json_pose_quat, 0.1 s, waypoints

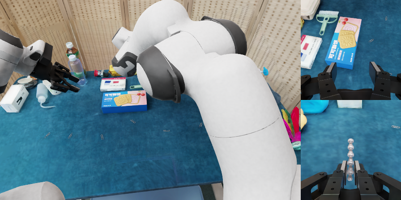R 635 -145 107, -7 -70 -71, -100 10 0, 11. L 504 255 216, 16 -65 -75, -97 -24 0, 50. Camera -52 -32 728, 67 -1 -74, -3 -100 -1
{"right": {"position": [0.635, -0.145, 0.107], "rotation": [0.284, 0.620, -0.685, 0.256], "gripper": 0.011}, "left": {"position": [0.504, 0.255, 0.216], "rotation": [0.220, 0.736, -0.576, 0.280], "gripper": 0.050}}

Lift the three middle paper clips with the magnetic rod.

{"right": {"position": [0.610, -0.142, 0.108], "rotation": [0.245, 0.693, -0.653, 0.181], "gripper": 0.000}, "left": {"position": [0.504, 0.256, 0.216], "rotation": [0.221, 0.735, -0.576, 0.281]}}
